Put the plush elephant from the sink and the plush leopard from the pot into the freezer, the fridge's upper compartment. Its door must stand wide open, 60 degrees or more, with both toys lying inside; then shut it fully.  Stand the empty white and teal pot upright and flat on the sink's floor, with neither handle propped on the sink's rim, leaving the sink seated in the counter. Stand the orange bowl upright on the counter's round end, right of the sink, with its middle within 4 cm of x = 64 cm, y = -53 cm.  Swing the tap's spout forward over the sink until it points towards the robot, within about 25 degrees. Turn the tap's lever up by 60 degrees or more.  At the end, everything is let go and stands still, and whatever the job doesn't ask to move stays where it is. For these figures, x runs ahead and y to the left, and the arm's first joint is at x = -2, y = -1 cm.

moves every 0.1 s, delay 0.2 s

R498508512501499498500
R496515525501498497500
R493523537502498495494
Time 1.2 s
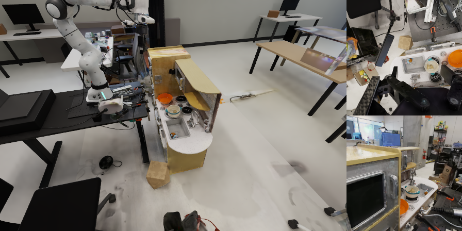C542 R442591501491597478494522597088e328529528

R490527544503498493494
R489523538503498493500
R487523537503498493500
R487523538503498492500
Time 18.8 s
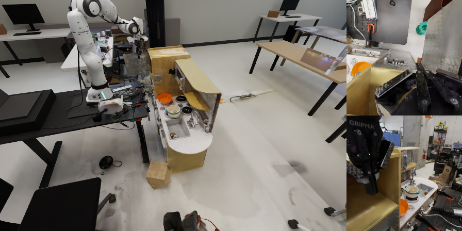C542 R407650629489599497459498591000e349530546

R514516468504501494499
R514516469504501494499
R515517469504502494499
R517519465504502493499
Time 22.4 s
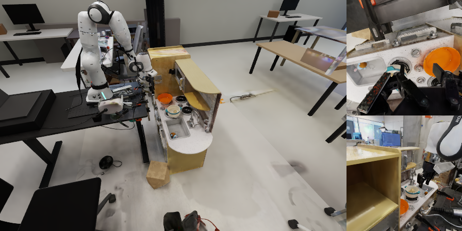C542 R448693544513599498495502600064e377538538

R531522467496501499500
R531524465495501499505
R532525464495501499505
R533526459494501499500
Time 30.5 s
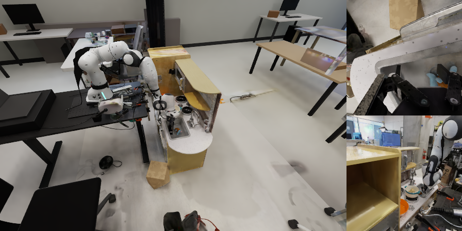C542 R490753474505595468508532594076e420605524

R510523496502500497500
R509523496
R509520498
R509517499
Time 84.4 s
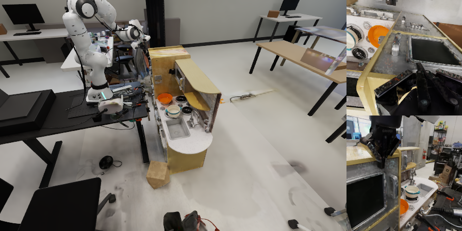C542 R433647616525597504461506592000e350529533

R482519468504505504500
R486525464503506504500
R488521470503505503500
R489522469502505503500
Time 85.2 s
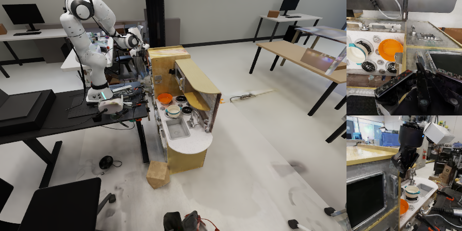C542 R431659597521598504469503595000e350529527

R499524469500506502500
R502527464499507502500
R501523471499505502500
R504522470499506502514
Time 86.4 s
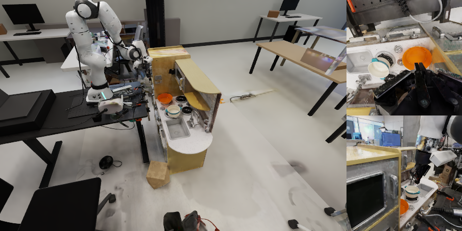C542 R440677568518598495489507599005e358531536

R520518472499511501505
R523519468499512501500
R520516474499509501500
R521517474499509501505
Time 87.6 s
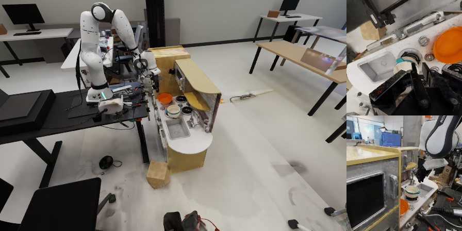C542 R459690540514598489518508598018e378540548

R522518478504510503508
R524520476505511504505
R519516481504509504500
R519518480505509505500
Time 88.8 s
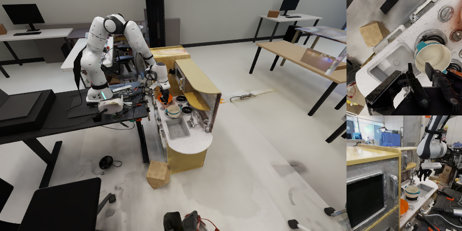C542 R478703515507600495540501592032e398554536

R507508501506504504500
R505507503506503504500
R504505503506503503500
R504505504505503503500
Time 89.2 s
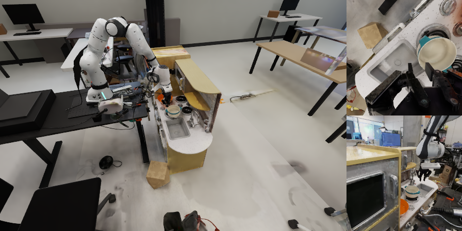C542 R482706511506600498543500590032e401557533

R503504504505503503500
R503504505505503503500
R502503507505502503500
R500502508505502503500
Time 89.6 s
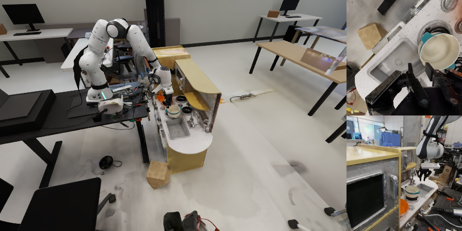C542 R483707509505600499544499590032e403559531

R499501510504502503500
R498500511504501503500
R497500512504501503500
R497500512504501502500
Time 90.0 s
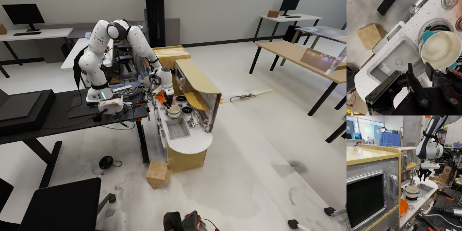C542 R484708508505600500545498589032e404560530

R497500509503501502500
R498499506
R498499502
hold
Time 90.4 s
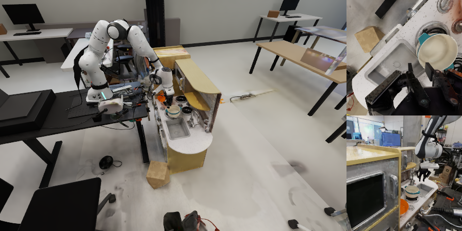C542 R484708511502600503546496589032e404560530

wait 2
R502509502
R505518504
R508532506
R511543507500500500500
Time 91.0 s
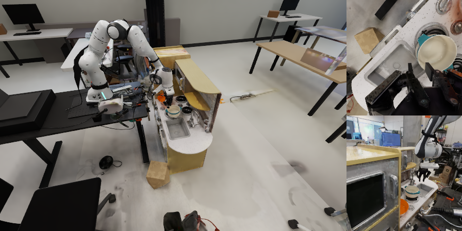C542 R483709512502600504546496589032e405562530

R513543505
R512542502
R512537499
R510531498
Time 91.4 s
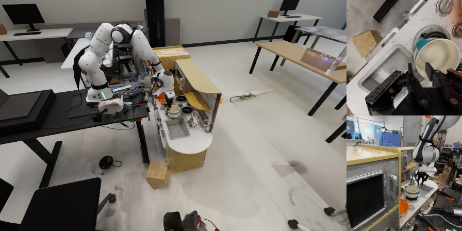C542 R484719515499600505546496589032e409568530

R509526497
R508518497
R508515498
R507513498
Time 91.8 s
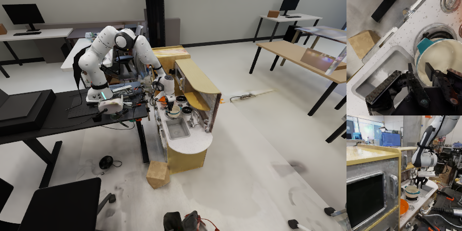C542 R485727515499600505546496589032e412574530

R507513499
R506514498
R506515498
R505515498
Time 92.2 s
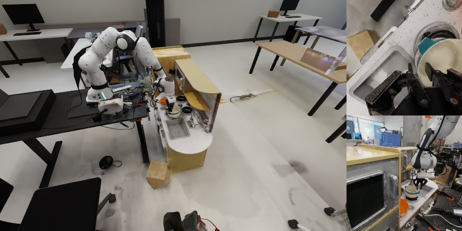C542 R485729515499600505546496589032e413576530

R505512498
R505509498
R505506498
R505504498
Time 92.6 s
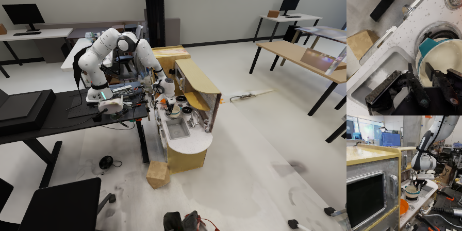C542 R486732515500600505546496589032e414578529

R504503498
R502503499
hold
hold
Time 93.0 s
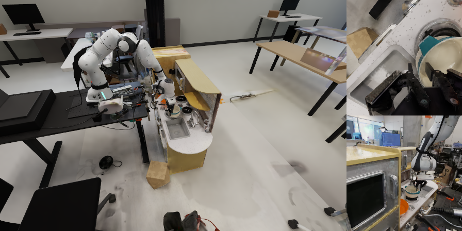C542 R487733514502600504546496589032e415579529

hold
hold
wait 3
R499499500501500501467
R499499500501500501467
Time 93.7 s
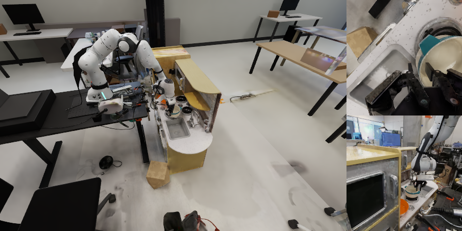C542 R487733514502600503546496589032e415580529

R499499500501500501471
R499499500501500501481
R499499501500500501490
hold
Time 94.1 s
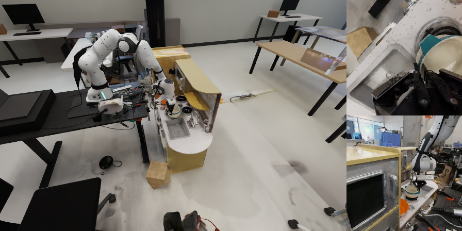C542 R487733514502600504546496589004e415580529

R498499501
R498499501
R498499501
hold
hold
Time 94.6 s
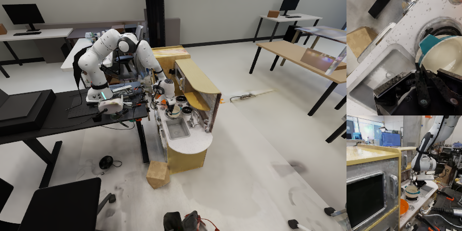C542 R487733514502600504546496589004e415580529

hold
R499490500
R499481499
R504475489498494503496
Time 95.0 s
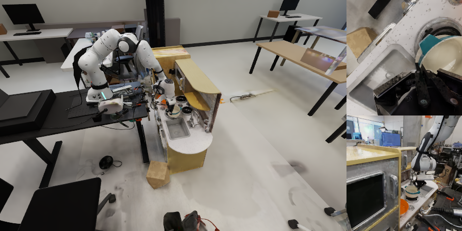C542 R487733515501600504546496589004e414579529

R508472479495489505496
R512473467494482508496
R515477460494479510496
R516483457498476509496
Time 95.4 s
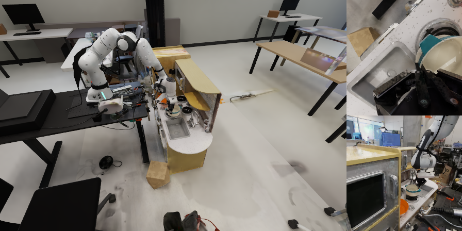C542 R488727511496600502539500592004e414577529

R518488455502475507496
R520496453506475504496
R522503453510475501496
R526510455510474498496
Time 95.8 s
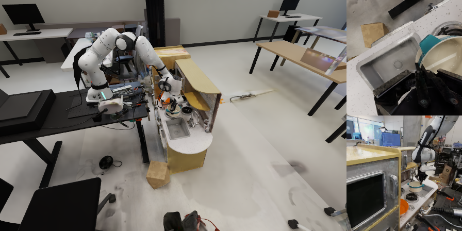C542 R492720498486599502513500599004e414579523

R529514457510473496496
R531517460506473493496
R532519463504473491496
R530520465500473490496
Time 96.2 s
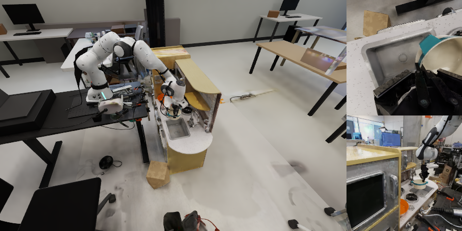C542 R497722486488599508487490599004e414586512

R530521466498473489496
R528529468497476490496
R526537469497479491496
R521547477498486493496
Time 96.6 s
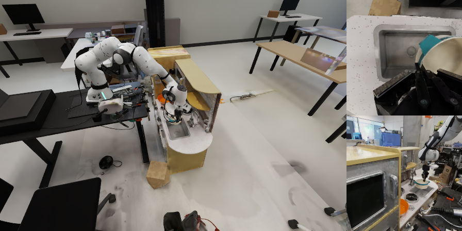C542 R502725478492599507464490593004e415593507

R518552484498491494496
R516545489498495495496
R515540491498497495496
R515534492498498495496
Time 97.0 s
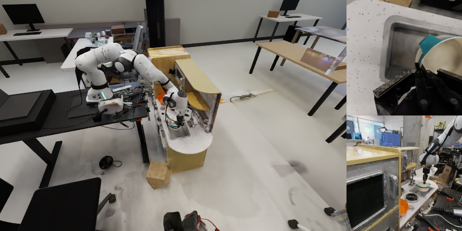C542 R504737475493600507454491588004e415604504

R514530491498499495496
R513526491498499495496
R511521491498499496496
R510518492498499496496
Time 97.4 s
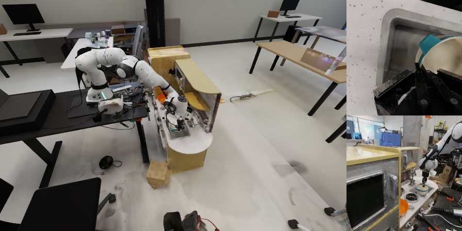C542 R505746475494600507453491588004e416613504

R509516492498499496496
R508515492498499497496
R508514493498499497496
R507515493498499497496
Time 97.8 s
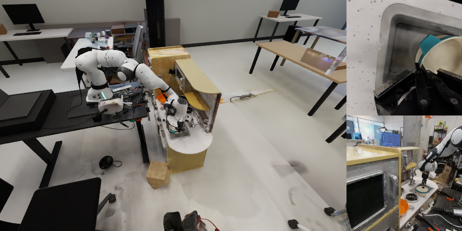C542 R506749474495600506453492588004e415619504

R506515494498499497496
R505512494
R505509494
R505506494
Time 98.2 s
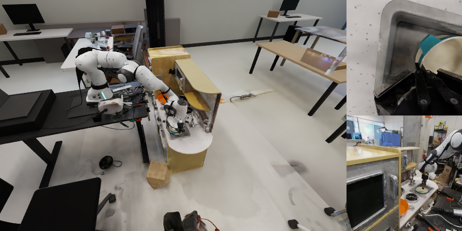C542 R506752474495600506453492588004e415622504

R506504494
R505504494
R505504494
R504504495
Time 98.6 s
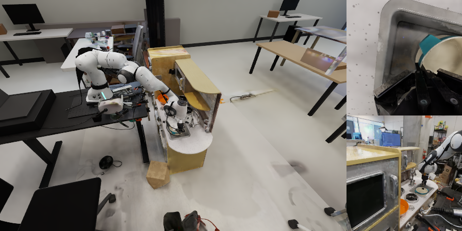C542 R507753474496600505452493588004e415623504

R503504496
R503503497
R502501498
hold
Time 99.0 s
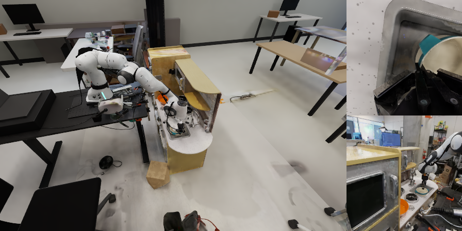C542 R507754473497600505452495587004e414624504

hold
hold
hold
hold
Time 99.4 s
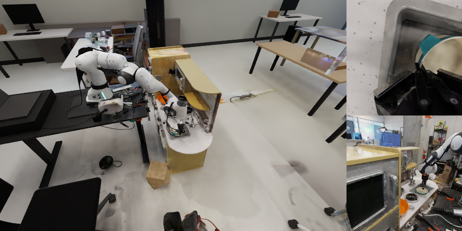C542 R508754472498600504452495588004e414625504

R499500501500500501522
R499500501500500501522
R499500501500500501521
R499500501500500501511
hold
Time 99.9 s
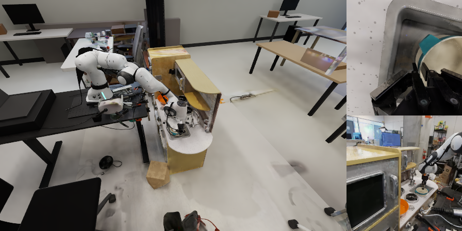C542 R508754472498600504452495588024e414625504

hold
hold
hold
hold
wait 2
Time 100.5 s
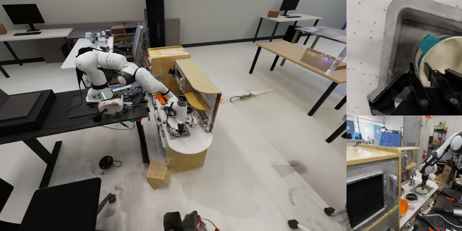C542 R508754473497600505452495587026e414625504

hold
R499490499
R499479499
R498461501500499500500
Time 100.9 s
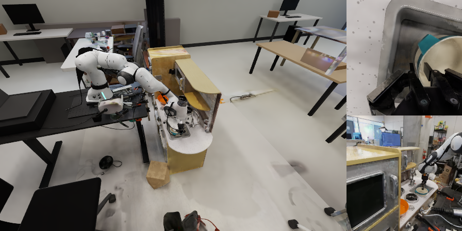C542 R508754473497600505452495587026e414624504

R495444504
R485439518502492500500
R475439531503485499500
R466449542504480498500
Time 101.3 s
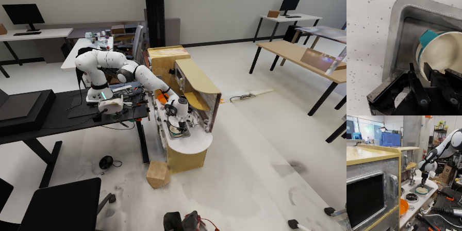C542 R510742473498600505449495586026e415614504

R459459547506478498500
R460470540505481498500
R459472537506480498500
R461472536506479497500
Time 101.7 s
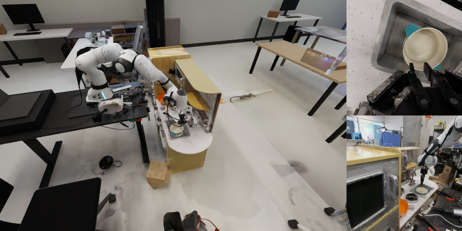C542 R506733484498600508436493576026e415599504

R466474531506482497500
R467472532506481496500
R467471534506479495500
R470474530505482495500
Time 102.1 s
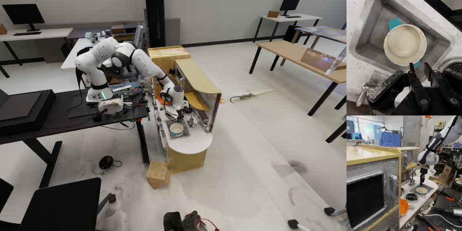C542 R499728495497599515422489561026e412587503

R469473532505481494500
R468472534506480494500
R470475529505483494500
R469474530505482493500
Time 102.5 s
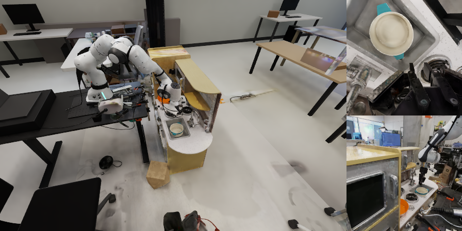C542 R494724504497598520413488547026e409581501

R469474532505480492500
R472477527505483492500
R471477529505482491500
R470478531505480489500
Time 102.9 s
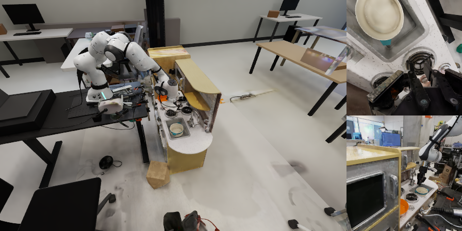C542 R488718515498596527405490529026e405575498

R473481524503484491500
R472481526503483489500
R471481529502481487500
R469481534502479484500
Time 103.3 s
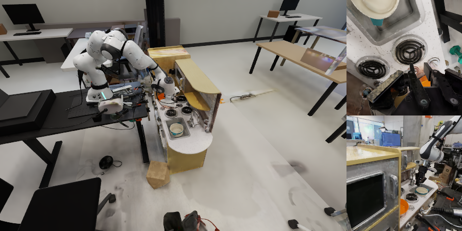C542 R484716523500595532401495515026e402572496

R467482536502478483500
R466484536500478482500
R466485534499478482500
R466487532497477481506
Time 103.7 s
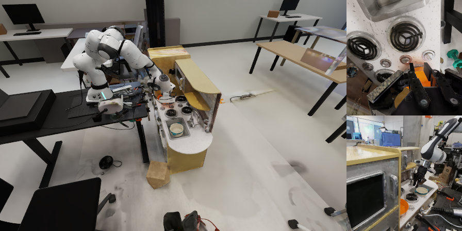C542 R479713535506593537401509494026e399569493

R466488531495477481506
R466490529493477482506
R466491528492478483500
R467492527490477484500
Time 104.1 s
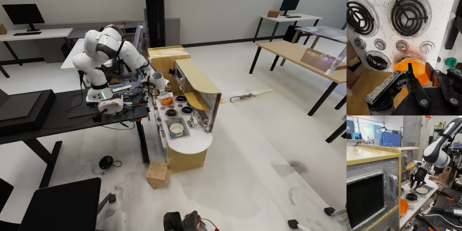C542 R471712548514591538408527470033e398568494

R468494524489478485500
R475493514490483488500
R478492510490485490500
R481491506491486491500
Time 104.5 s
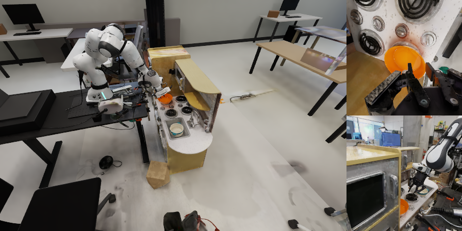C542 R464713558518592536420535451034e400566499

R482491504491487491500
R483491503492488492500
R485491501493490493500
R486490500494491493500
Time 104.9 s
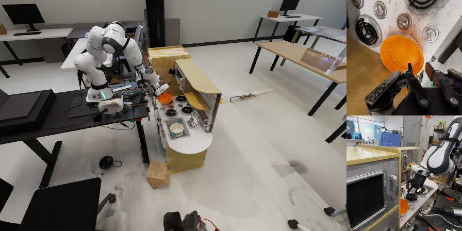C542 R461714562518592533427536441034e402565506

R487490498494492494500
R487490498494493494500
R488490498495493494500
R488489499495493495500
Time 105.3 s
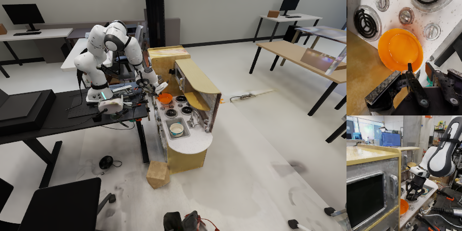C542 R459715565519593531433535435034e403564511

R490489497496495495500
R492489494497497496500
R493488492497498496500
R494488491498499496500
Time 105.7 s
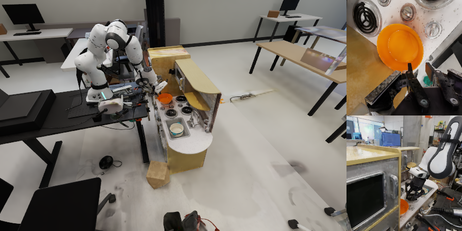C542 R457715566519594530437535431034e403563514

R494489491498499496500
R493489492498499496500
R492490494498499498500
R494492496
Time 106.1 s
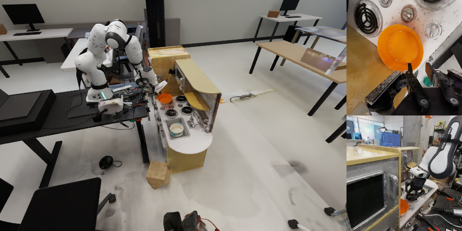C542 R457714565521593530438536431034e403562515

R497495498
R499498499
hold
R501503501
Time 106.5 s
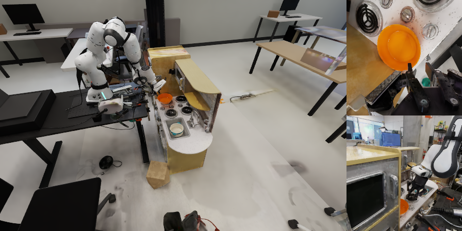C542 R455711564521593528439535429034e401559515

R502503501
R502503501
R502503501
R502503501
R502503501
R502503501
R502503501
R502503501
R502502501
R502501501
